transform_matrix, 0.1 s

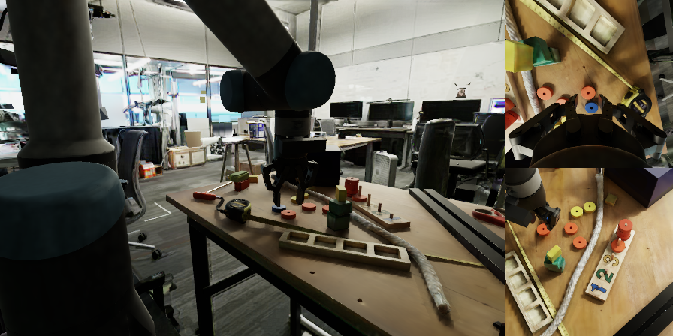R 431 87 47, 5 8 -100, -89 46 0, 45. Camera -1 -319 250, 61 76 -21, 78 -63 -2
matrix: -0.457 -0.888 0.047 0.431 -0.884 0.460 0.084 0.087 -0.096 -0.003 -0.995 0.047; gripper: 0.045

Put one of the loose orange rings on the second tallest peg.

matrix: -0.457 -0.888 0.044 0.431 -0.884 0.460 0.085 0.087 -0.096 -0.001 -0.995 0.032
